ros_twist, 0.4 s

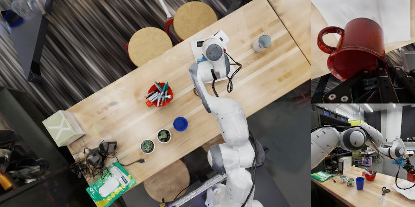R 755 -409 144, 28 -35 -89, 62 78 -11, 9. Camera 544 82 1439, 7 -5 -100, -55 -83 0

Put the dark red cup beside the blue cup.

twist: {linear: {x: -0.084, y: 0.094, z: -0.005}, angular: {x: 0.01, y: 0.00, z: -0.21}}
gripper: {position: 0.000}
